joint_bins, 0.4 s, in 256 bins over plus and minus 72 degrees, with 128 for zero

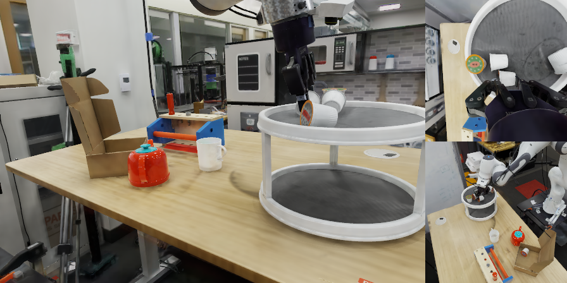R joints -1 13 -25 -117 4 144 -120, 580 -288 202, 19 -17 -97, -98 -3 -19, 42. Camera -15 -446 288, 80 54 -26, 54 -84 -6

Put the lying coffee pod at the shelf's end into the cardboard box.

128 127 128 129 127 126 129 6
